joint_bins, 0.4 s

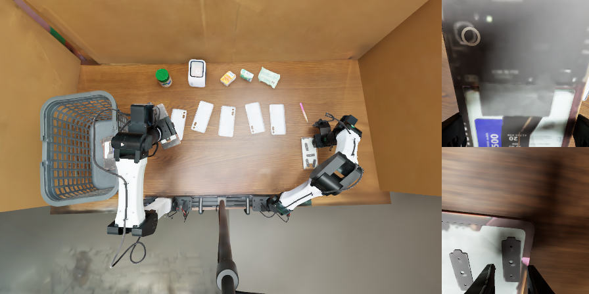R joints -39 123 88 -58 -2 -46, 310 -493 31, 1 2 -100, 12 -99 -2, 24. L joints -4 85 100 -82 0 -27, 318 226 304, 39 -2 -92, 32 -93 16, 76. Camera 141 1 1019, 15 0 -99, 0 -100 0

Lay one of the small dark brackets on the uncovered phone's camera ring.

128 128 128 128 128 128 64 97 126 106 131 118 100 186
